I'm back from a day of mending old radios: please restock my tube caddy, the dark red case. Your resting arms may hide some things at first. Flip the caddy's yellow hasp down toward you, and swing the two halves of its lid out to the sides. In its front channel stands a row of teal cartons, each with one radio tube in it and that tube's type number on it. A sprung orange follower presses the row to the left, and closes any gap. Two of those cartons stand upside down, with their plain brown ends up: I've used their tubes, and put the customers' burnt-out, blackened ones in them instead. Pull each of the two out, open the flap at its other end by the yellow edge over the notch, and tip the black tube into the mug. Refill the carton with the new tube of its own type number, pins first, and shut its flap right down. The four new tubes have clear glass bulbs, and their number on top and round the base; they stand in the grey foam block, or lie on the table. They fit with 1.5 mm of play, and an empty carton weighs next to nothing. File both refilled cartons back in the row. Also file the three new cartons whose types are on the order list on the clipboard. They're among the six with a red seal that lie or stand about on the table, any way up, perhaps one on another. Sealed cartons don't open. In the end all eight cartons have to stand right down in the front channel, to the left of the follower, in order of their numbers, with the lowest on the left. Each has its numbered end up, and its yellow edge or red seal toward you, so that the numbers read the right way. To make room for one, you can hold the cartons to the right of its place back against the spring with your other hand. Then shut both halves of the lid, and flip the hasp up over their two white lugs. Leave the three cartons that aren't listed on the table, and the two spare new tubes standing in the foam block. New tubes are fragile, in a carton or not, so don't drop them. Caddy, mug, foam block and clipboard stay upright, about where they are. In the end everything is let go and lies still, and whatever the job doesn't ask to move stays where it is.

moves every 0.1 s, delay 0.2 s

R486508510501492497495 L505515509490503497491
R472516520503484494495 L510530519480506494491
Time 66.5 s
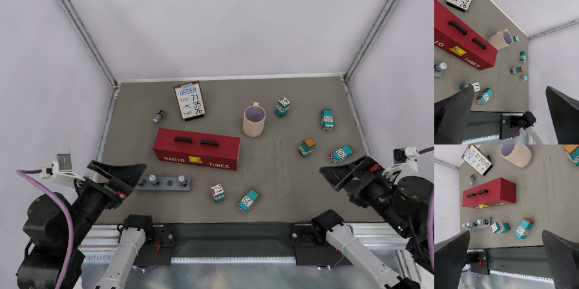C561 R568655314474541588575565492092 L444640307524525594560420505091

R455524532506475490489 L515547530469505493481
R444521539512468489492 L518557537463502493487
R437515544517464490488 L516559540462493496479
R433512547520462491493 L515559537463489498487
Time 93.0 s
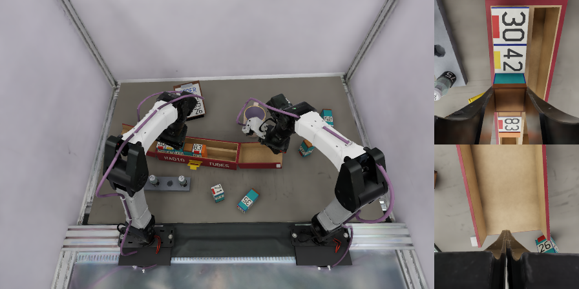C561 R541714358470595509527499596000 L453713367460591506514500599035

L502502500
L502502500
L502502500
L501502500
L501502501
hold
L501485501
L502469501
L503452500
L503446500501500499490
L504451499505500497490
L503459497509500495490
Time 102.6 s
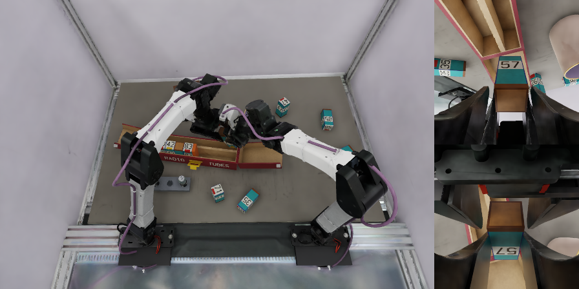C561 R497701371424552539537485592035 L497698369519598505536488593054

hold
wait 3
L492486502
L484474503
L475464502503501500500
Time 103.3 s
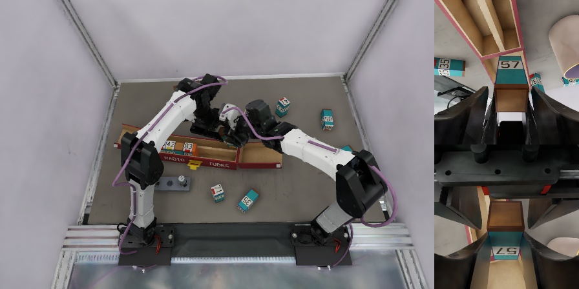C561 R497701371424552539537485592035 L497698369519598505535488593055

L466465498504502502500
L456472485513506507500
L451468474525510509500
L455467466535514512500
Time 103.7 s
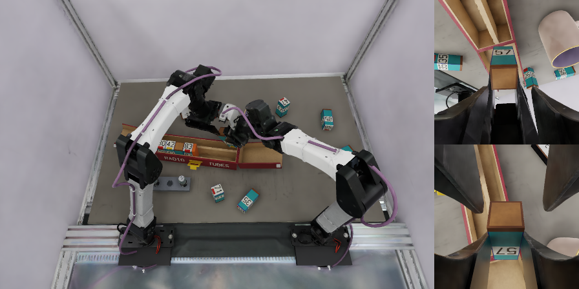C561 R497701371424552539537485592035 L493689371520598509534485593055

L463468471542517512500
L481480480543520513494
L493496486540522516494
L505507490538523517493
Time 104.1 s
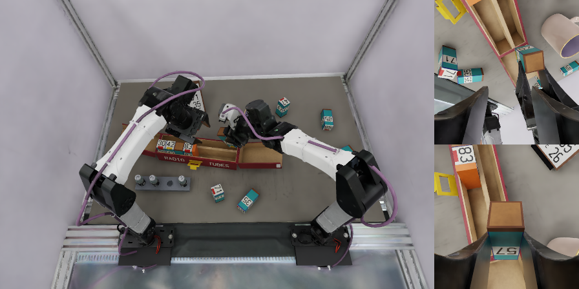C561 R497701371424552539537485592035 L480679357514593534546464581055

L514509491538524517500
R500500495492502493490 L525511490539525515500
R499500490483505486490 L532511490539525514500
R502497484477507478490 L543515490539524513495
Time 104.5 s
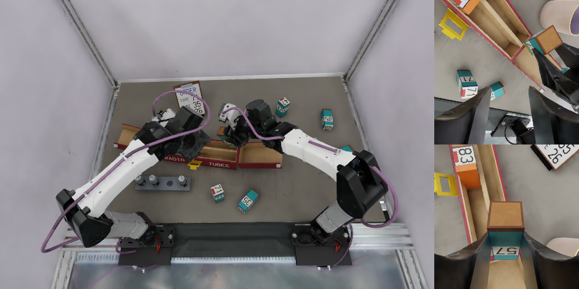C561 R497701371424552539537485592035 L482683346514581557570451552048

R506501480473509472490 L552518491539523512495
R520515470469510465490 L560522491539520511493
R531523461467510460490 L565523492538517510500
R540525454468507457490 L568525493537513510495
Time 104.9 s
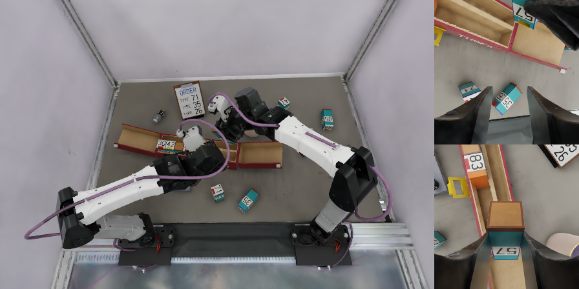C561 R493692369432566533536491593035 L495692335526563573587452511044

R545523449470505456490 L569525492536509509500
R551528445473500455490 L567522491536504508494
R554533443475496455490 L565521489536501508495
R553547447477492458490 L544509489537495507492
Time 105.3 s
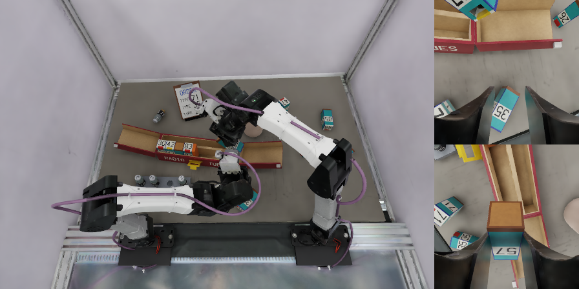C561 R498695359458589516537501593035 L516706328535544583592467478039

R549556453480488462490 L528491489537490504495
R539557466484488471490 L511474497529489498500
R531554475488489477490 L501469505519489495500
R520536488492493484490 L496474511510490495500
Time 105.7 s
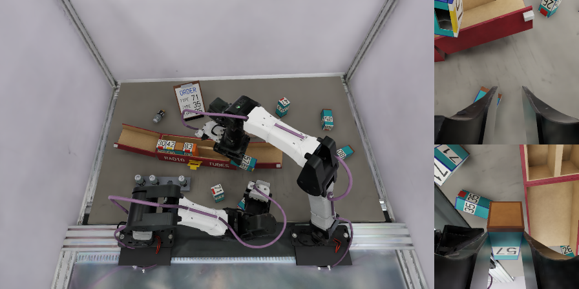C561 R510706344488599497530507595035 L531718320536521591593489466031

R513522495496496490490 L494482511506492496500
R509513499497498492490 L494489509504494498500
R510511498497498492490 L495492508503495499500
R511510497497499492490 L495496507502496499500
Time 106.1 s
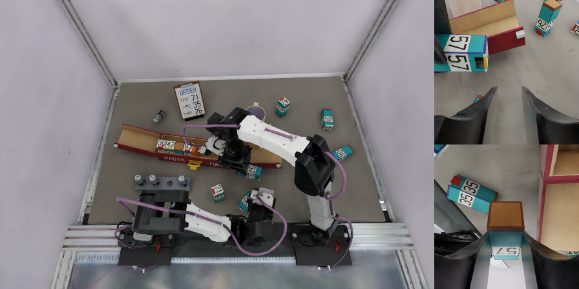C561 R514715340498599490524510596035 L532713320532510594594489469031

R511510496497499492490 L496498505
R510510496497499492490 L498500502
R509507495497500493490 L499502500
R507503496498500495490 L500503499
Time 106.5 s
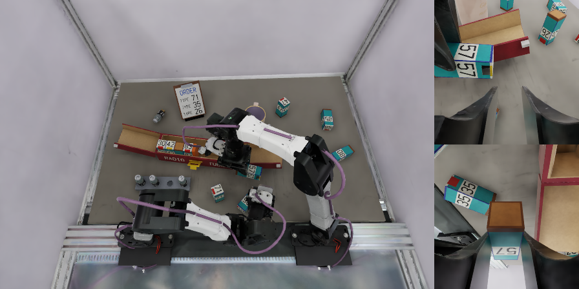C561 R514716340500600490523510597035 L531711322528507596595488473031

R505500496 L500503499
R503498497 L500503499
R501498498 L500503499
R500498499 L500503499
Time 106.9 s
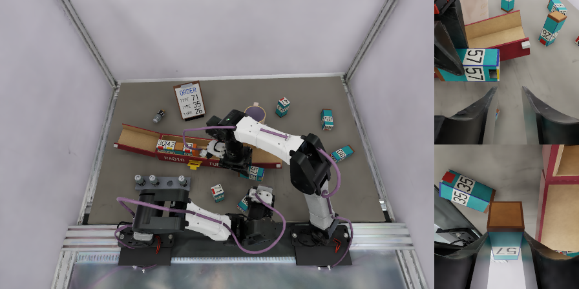C561 R517718339506599488524510597035 L531710322528507596596488473031

R499498500 L500503499
R499498500 L500503499
R499498500 L500503499
R499498500 L500503499
R499498501 L500503499
R499498501 L500503499
R499498501 L500503499
R499498500 L500502499
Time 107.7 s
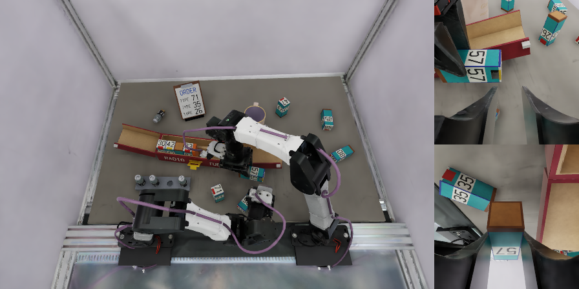C561 R517718339506599488523511597035 L531710322528507596596488473031

R499498501
R499498501
R499498501
hold
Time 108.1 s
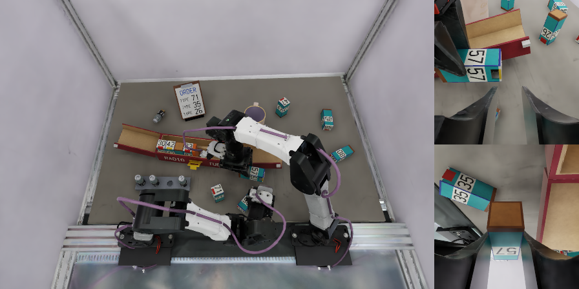C561 R517718339506599488523511597035 L531711322528507596596489473031

hold
L501502505499500501500
L502503510498500501500
L503504514497500502500
L504504518497499502500
L505501513
L507497507
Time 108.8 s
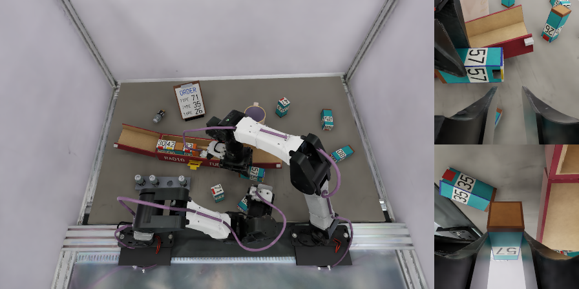C561 R517718339506599488523511597035 L531713324528510595596491472031

L508492502499500497500
L508490501499500496500
L508489502500500496500
L507490502500500496500
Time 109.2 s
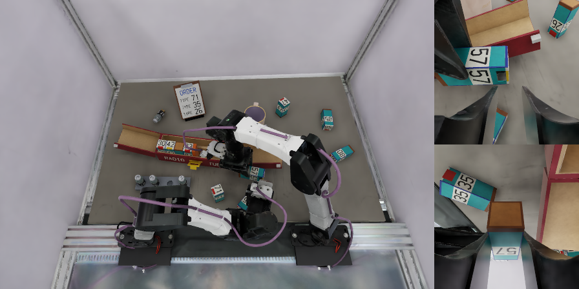C561 R517718339506599488524510597035 L530715326528512595596494473031

L505494509
L505497515
L505498514
L504499508
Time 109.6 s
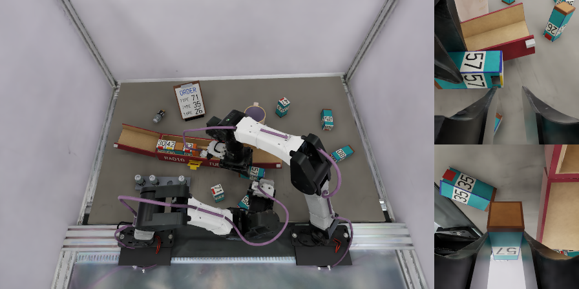C561 R517718339506599488524510597035 L532714327528512595596491473031

L503500501
L503499499
L506499499
L509499498
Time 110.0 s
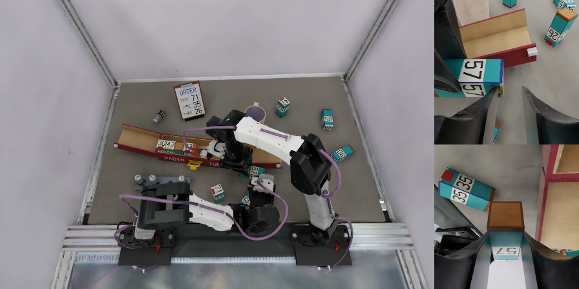C561 R517718340506599489523510597035 L533713330528512595596489474031

L513499497
L513499496
L509499496
R498501500 L505500497
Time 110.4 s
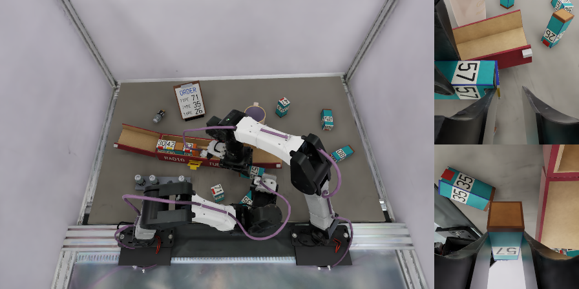C561 R517718339507599488523510597035 L535713330528511595596489474031

R497501499 L502500498
R497501500 L501500498
R497501500 L508500502
R497501500 L514501507
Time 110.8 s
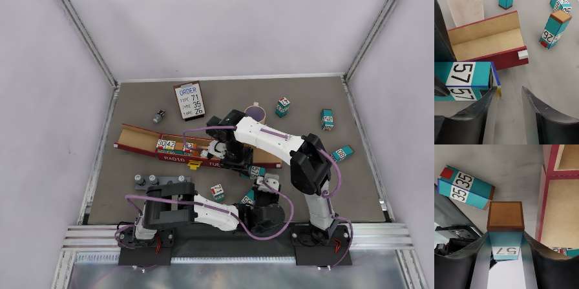C561 R518718339507599489524509597035 L537713330527511596596489474031

R498501500 L517502514
R498501500 L516503519
L510504524
L506503527
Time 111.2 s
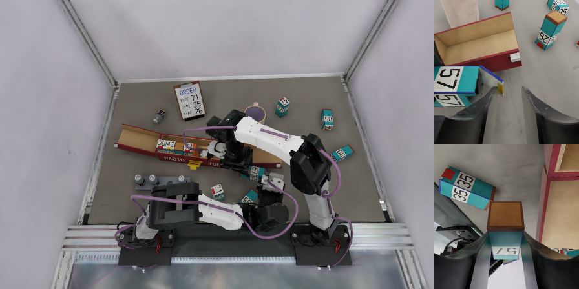C561 R517718339506599488524510597035 L540713332528511595596489474031

R501500499 L503501519
R503500498 L502499511
R503500498 L505497496
R503500498 L507495486
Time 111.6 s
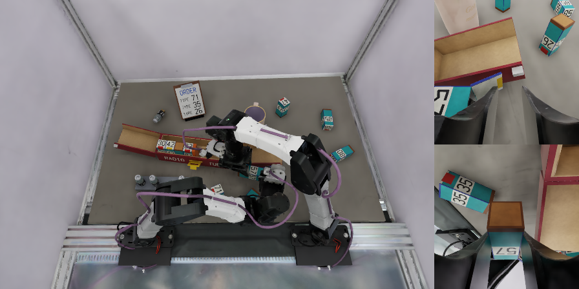C561 R516718340505599489524509597036 L542715339527512595596490474031

R503500498 L507495480
R504500499 L506495476
R504500499 L502499481
R503500500 L498501490500497501500
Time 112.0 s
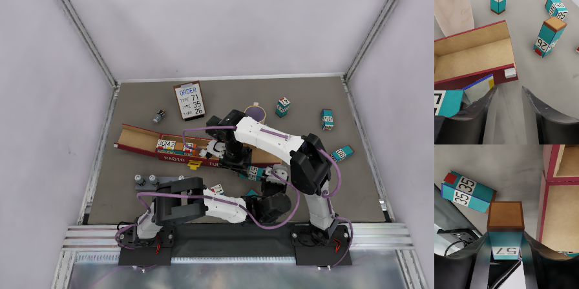C561 R516718339505599488524510597036 L544713337530511595595489472031

R502500500 L495503497500496501500
R502500501 L494503499500496501500
L494503499500497501500
L494502500500497500500
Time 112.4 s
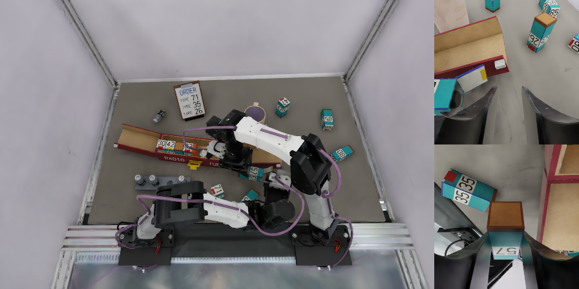C561 R516718339505599488524511596036 L546713333530512595595490471031

L496502500
L497501500
L498501499
hold
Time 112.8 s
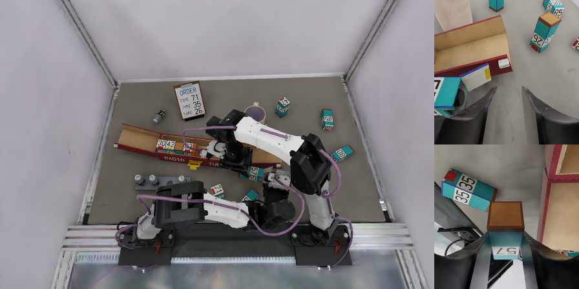C561 R516718339505599488524511596036 L545713333528512595596490473031

hold
hold
hold
R492492486504496497490 L495503480500506501500
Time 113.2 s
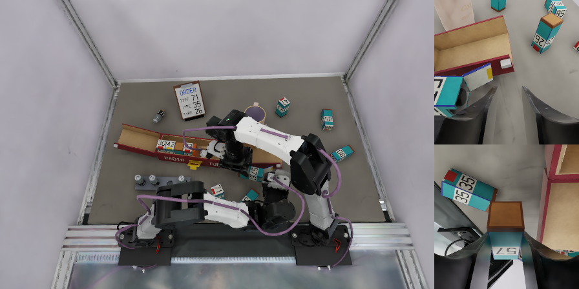C561 R517718339505599488524511596036 L544713333527511596596490474031

R484484471508493493490 L490505462500512502500
R479470461517488490490 L475505443500520504500
R479459459525487490490 L465494435500525502500
R496458495532490494490 L452478449500527501505
R513461531535494499490 L444469465499527501505
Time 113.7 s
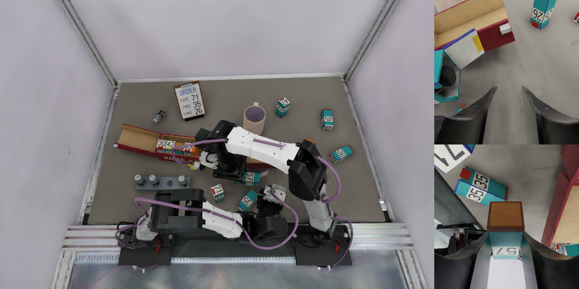C561 R511714330513599497513501599035 L538720321537515592593498463031

R521472569534497503490 L436470491499523504506
R522483591533498504490 L433474509500519507500
R511496600531496504490 L434481524500513511500
R500503602529493503490 L433490535501508516500
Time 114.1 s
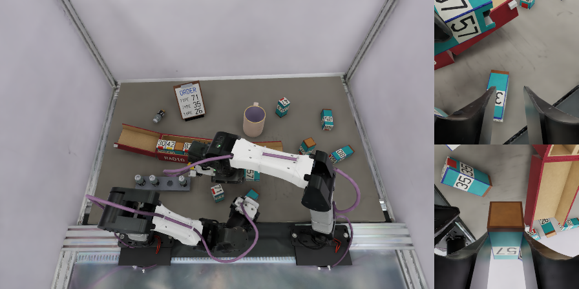C561 R513702335511596527504473596035 L518713311557517580582499442036

R489505599529490503490 L434498542500503519500
R483503598529489503490 L434505544499500521500
R480504590527489502490 L435511545496496522506
R478506583525490500490 L436515545494493522506
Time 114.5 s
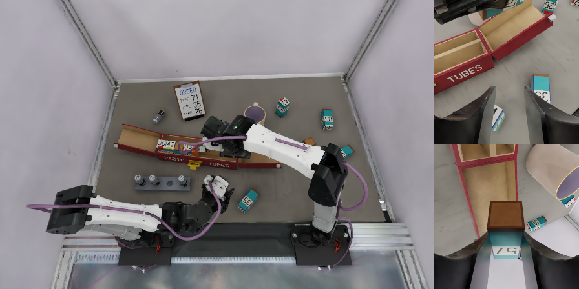C561 R516701361506587549503451587035 L497702324557519580582501442037

R478510573522492499490 L439515546492491521506
R480511565520493498490 L443509548491490517500
R483510556518495498490 L449500551491490512500
R485507550516496498490 L454496554492490508500
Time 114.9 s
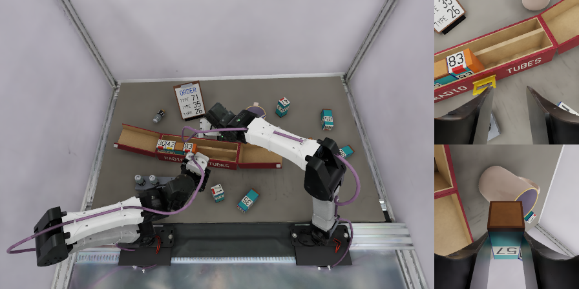C561 R512701382499576565497435576036 L474705341537532587589513457043

R487507544515497498490 L457497556492493505500
R489507540513498498490 L459498558492495503500
R492505531511499499490 L461497560494499500505
R495504524508500500490 L464496563496502498505
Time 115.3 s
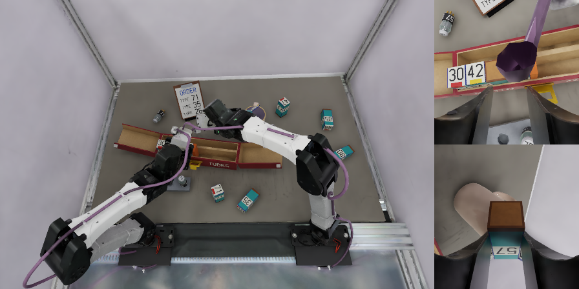C561 R508702393497568573492427567036 L455706358514545588595518476043

R497503518506501500490 L466498565498507496505
R498504514505502501490 L467498569500510494500
R500503513504502508490 L470499570504515493500
R501501513504502516490 L473500570506518492500
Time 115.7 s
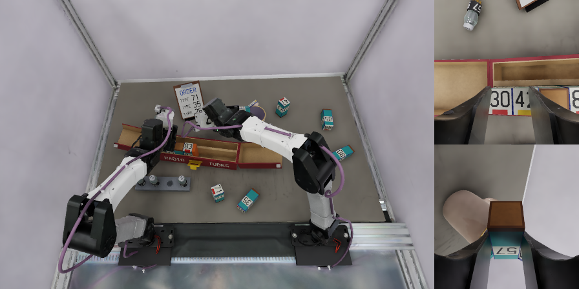C561 R506702397495565576490424564036 L438711376505557582597516484048

R502500512503502523490 L479501563509521491500
R500495507501501529490 L484501557510522491500
R495482506503500535490 L489499548512522492500
R493481505502500538490 L492498543513522493500
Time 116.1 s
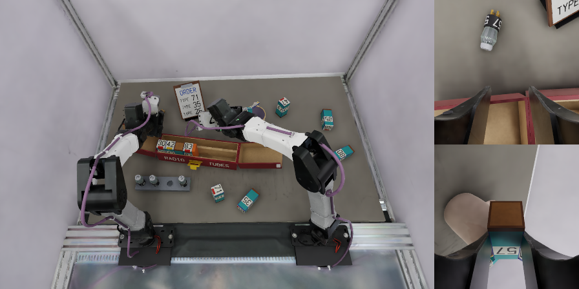C561 R509705399493565576496424565036 L425719394514561578597507477049

R494482505502499538490 L495497536513521493505
R494482506502499538490 L496497532513520494505
R494481505502498538490 L497496527513518495500
R494478506503498538490 L498495524513517495500
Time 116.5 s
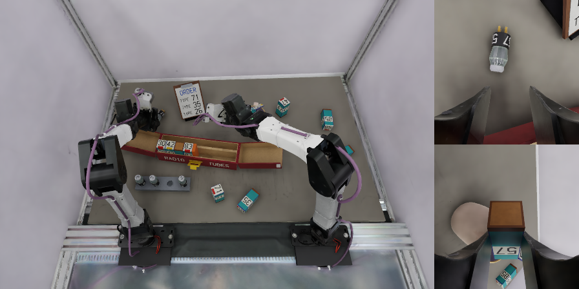C561 R512703399478562575518426565036 L419726404529558577594499465051

R494476506504498538490 L500490519512513497500
R494474506504498538490 L501485515511510498500
R495473505504498538490 L502483511511508499500
R495472505504497538490 L502482509510507500500
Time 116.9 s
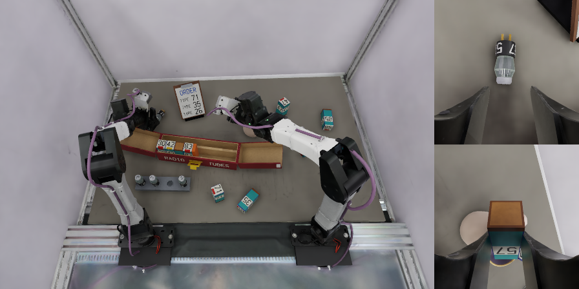C561 R515702400464555575538435566036 L418730408538554575590496457053

R492474504504497530490 L501483509509506500500
R488479503504496522490 L500485508509506500500
R485483502504495515490 L500486507508505500500
R487486501504496511490 L499488506506503500500
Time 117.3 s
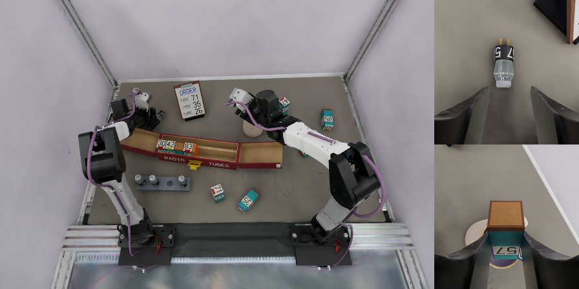C561 R518698401453545576555447565036 L418729409541551576589497454053

R490488500503497508490 L500493504503502500500
R492489501503497507490 L501496502
R493489501503498506490
R495490501503498505490 L500501498
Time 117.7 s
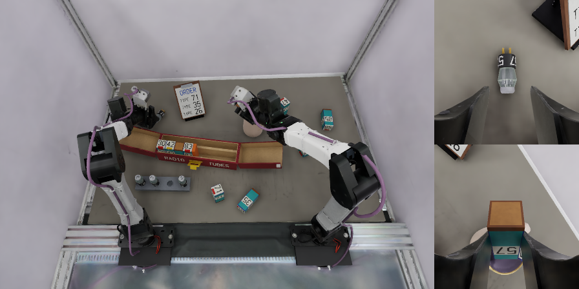C561 R516696401449541575557451566036 L418726411544546577587500451053

R498492501503499503490 L500502498
R500495501 L500502498
R501498501 L500502498
R502501501 L500502498
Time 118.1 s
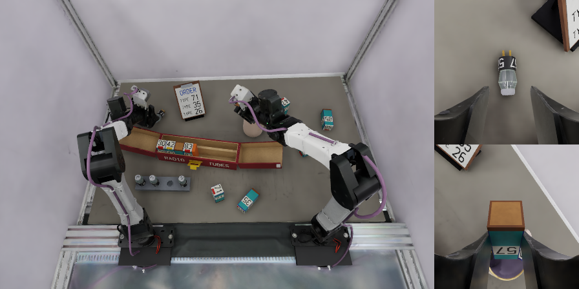C561 R514694401445537575558452566036 L418725412544546577587500450053

R502503501 L500502498
R502503501 L500502498
R502503500 L500502498
R501503500 L500502498
R501503500 L500502498
R501503500
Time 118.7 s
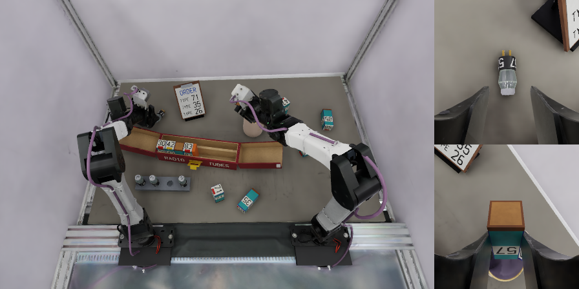C561 R514693401445535576558452565036 L418725412544546577587500450053

R501503500
R501502500
R497491500500501491490 L500508502500498500500
R493480499500501484490 L499514505
R489468500501501478490 L501523508500497500500
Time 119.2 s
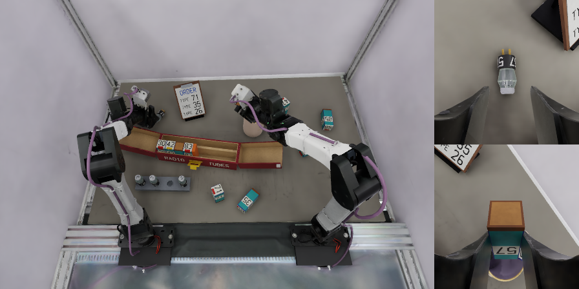C561 R514693401445536575558452565036 L418726411544546577587499451053

R485461501502500476490 L504532511
R491481499500500480490 L506537512
R500505498496501483490 L508536513
R505520497495502487490 L507522511
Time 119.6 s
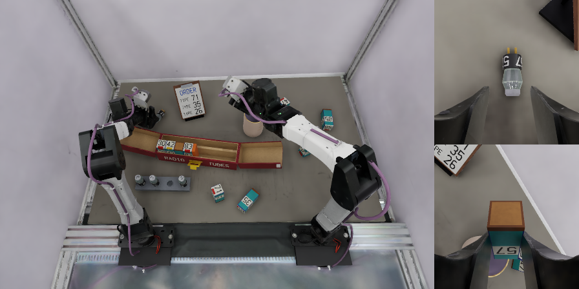C561 R510680402450539577552442563036 L417730413541547578588500453053

R502517499496501491490 L505510509
R498508501498501495490 L503501508503500500500
R496504501499500496490 L502499507503500500500
R495502501 L503501506
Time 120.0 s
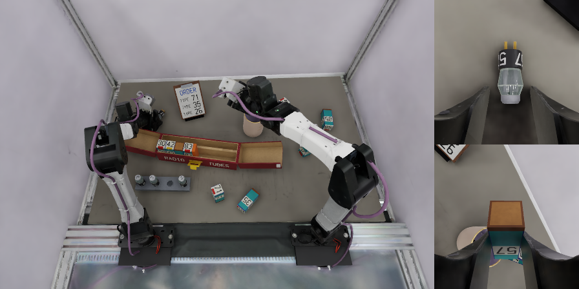C561 R512683401455546577546439564036 L418738414541549577588499453053

R495498501 L503501506
R497496501 L503501505502500499468
R499496501 L502502503501500499468
R500498501 L501501502500500499476
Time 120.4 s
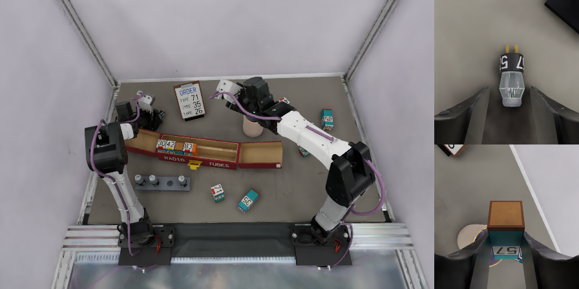C561 R511684401457549576544438565036 L419737415541547578588500453049

L500500501500500500492
L500500501500500500492
L500500500500500500492
R498502493491503507490
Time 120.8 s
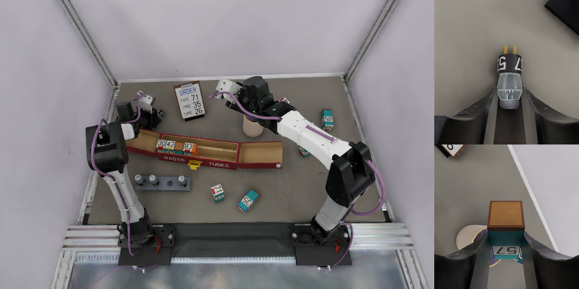C561 R511684401457548576544438565036 L419738416541547578589500454030

R496504485481506513490
R494507478472510518490 L500489500
R493512473465512521490 L500478500
R494519468461514522490 L502468499499500499490
R495524465458516521490 L504458497498500499490
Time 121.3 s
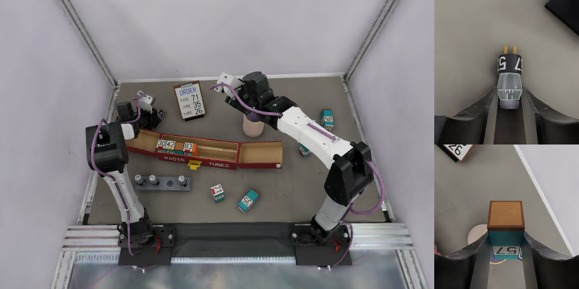C561 R510681399456553573553450568036 L419738416541547578589499454030

R497525464456518520490 L517446486493498495490
R498522465456520519490 L529438476488497491490
R499520465456522517490 L543436460481494487490
R499519463457523516490 L550440447476491483490
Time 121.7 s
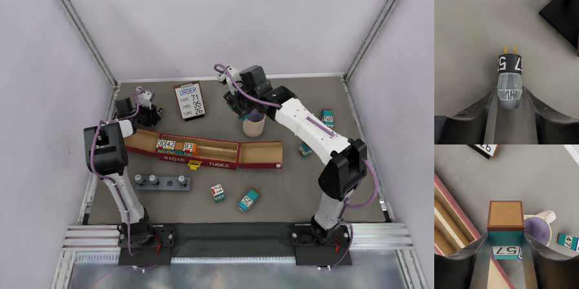C561 R507685392454566559568484571036 L421731415542550576589495454030

R498517463457524515490 L551450434473487481490
R499516463457525514490 L548457426473484480490
R498513465457527512490 L544467419475482479490
R498512465457527511490 L541476412477480477490
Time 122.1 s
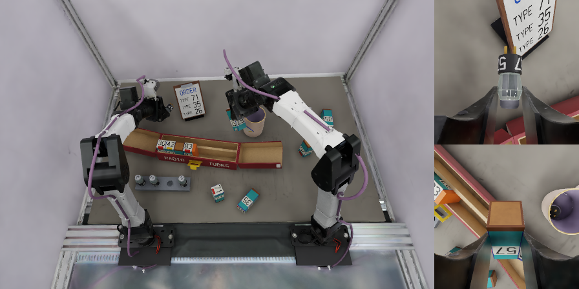C561 R506689385454578543581517556036 L437712404546555570589475461030

R498511465457528510490 L538482411479480476490
R499510465457529509490 L537482413482480475490
R499509465457529507490 L537480418483482474490
R498507467458530506490 L539480420482485474490
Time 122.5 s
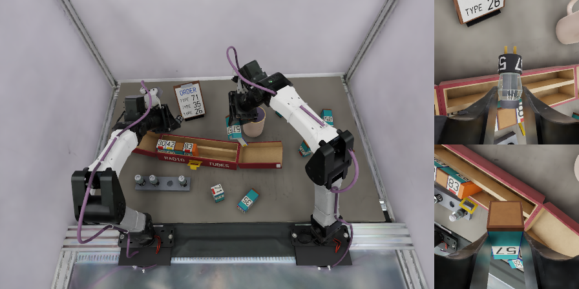C561 R505693377455586526589538526036 L452702379548557567585451481030

R497506467458530504490 L541480424477490476490
R497505467458530503490 L544481427472494479490
R497505468457530502490 L546481430466499484490
R498505468457531501490 L547479433463502489490
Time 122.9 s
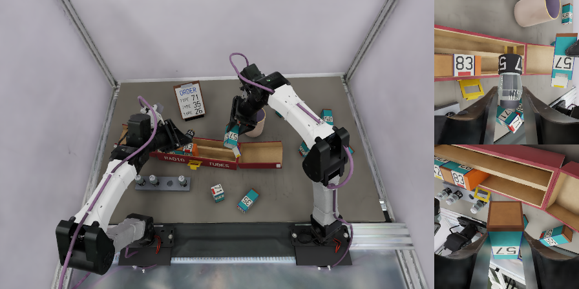C561 R504696369456589508589545489036 L466691356556552564572431495030

R499505469458530499490 L540475446467503495490
R499507469458529497490 L532478457470502499490
R501507474466521497490 L515493473477499502490
R503507480474514498490 L502504483484497503490
